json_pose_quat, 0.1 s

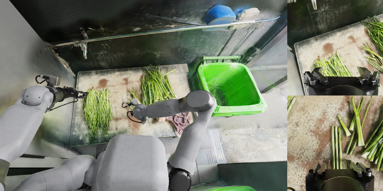R 407 26 13, 28 19 -94, 55 -83 0, 37. L 412 326 337, 52 -16 -84, -26 -97 3, 88. Camera 54 -50 1112, 41 1 -91, 6 -100 1
{"right": {"position": [0.407, 0.026, 0.013], "rotation": [0.050, -0.943, -0.284, -0.164], "gripper": 0.037}, "left": {"position": [0.412, 0.326, 0.337], "rotation": [0.050, 0.951, -0.121, 0.281], "gripper": 0.088}}

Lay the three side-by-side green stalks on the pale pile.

{"right": {"position": [0.408, 0.026, 0.009], "rotation": [0.049, -0.943, -0.285, -0.166], "gripper": 0.038}}
